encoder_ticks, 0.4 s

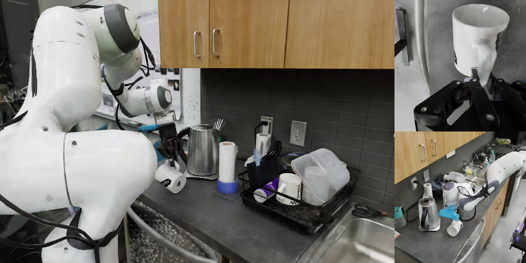R joints 68 37 -29 -96 6 122 120, 495 407 129, 3 -24 -97, 99 15 -1, 17. Camera -99 -395 520, 65 72 -25, 74 -67 -1
2819,2467,1717,952,2119,3437,3415,17

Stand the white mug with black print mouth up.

2690,2327,1810,745,2346,3648,3190,0
